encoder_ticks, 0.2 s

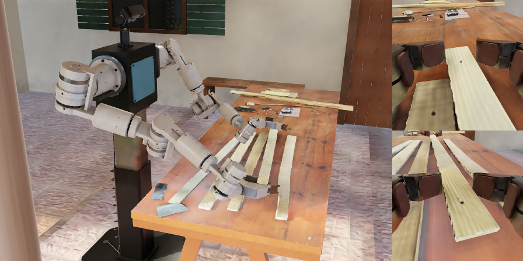R joints 163 -103 18 -30 148 -87 63, 656 -32 40, 17 92 -34, 98 -19 -3, 21. L joints -117 -80 143 -61 30 113 -119, 571 743 39, 9 93 -34, 99 -11 -4, 20. Camera 945 -1676 888, -32 88 -34, 94 34 0
3897,874,2257,1706,3733,1056,2766,21,712,1134,3672,1357,2390,3332,694,20

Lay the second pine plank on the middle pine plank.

3897,873,2257,1704,3734,1055,2766,10,711,1134,3672,1358,2390,3332,695,9
